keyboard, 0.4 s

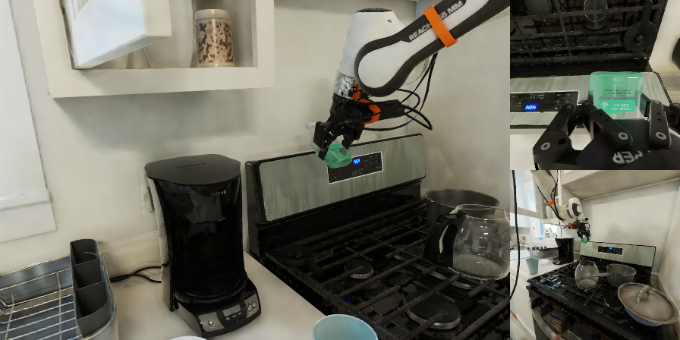R 196 169 840, -15 91 38, -89 5 -45, 65. Camera 468, -1 24 97, 100 4 0

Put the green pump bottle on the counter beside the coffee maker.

> a32 f18 s40 k3 q2 x41
